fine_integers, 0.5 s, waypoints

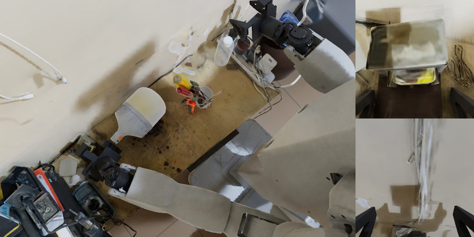R 452 -249 178, 93 -1 -36, -2 -100 0, 89. L 485 415 14, 67 12 -73, 16 -99 -1, 87. Camera 241 255 970, 14 -14 -98, -70 -71 0
45213,-24898,17806,25839,-223,17734,8936,48483,41459,1404,-28513,-2266,-11129,8690

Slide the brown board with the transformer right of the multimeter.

45213,-24898,17806,25839,-223,17734,8998,48387,41814,894,-28355,-2231,-11048,6473
